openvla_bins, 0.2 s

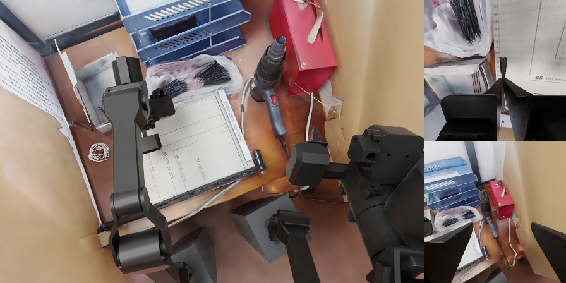R 202 -8 417, 7 -66 75, 100 9 -1, 86. L -191 -60 738, -18 4 98, 29 96 2, 1. Camera 809, 0 -23 -97

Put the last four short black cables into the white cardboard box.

128 128 128 128 128 128 255 88 101 136 138 119 133 0
